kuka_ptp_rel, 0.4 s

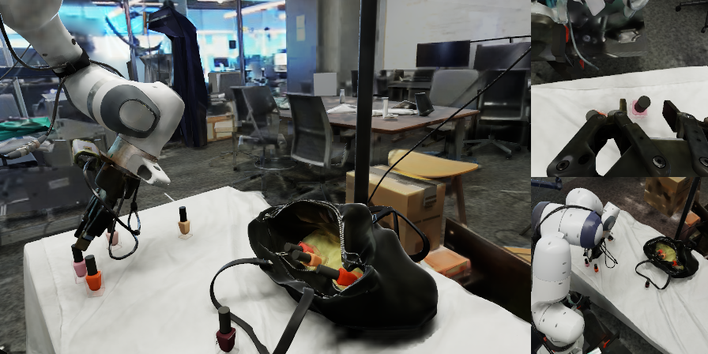R joints 19 28 9 -114 16 108 24, 364 283 89, -62 4 -78, 10 99 -2, 51. Camera 319 -477 421, 51 80 -31, 84 -55 -4

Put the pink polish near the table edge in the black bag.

PTP_REL {A1 -0.06, A2 0.28, A3 0.38, A4 -1.15, A5 0.25, A6 1.55, A7 -0.42}
GRIP(38.3)
